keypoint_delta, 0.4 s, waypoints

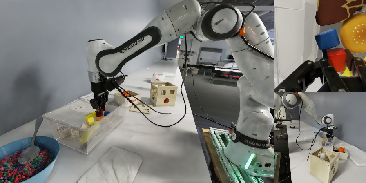R -164 316 635, 5 99 9, -28 10 -96, 35. Camera 354, 2 30 95, 100 -8 0

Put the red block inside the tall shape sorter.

R506434504490504467509497533
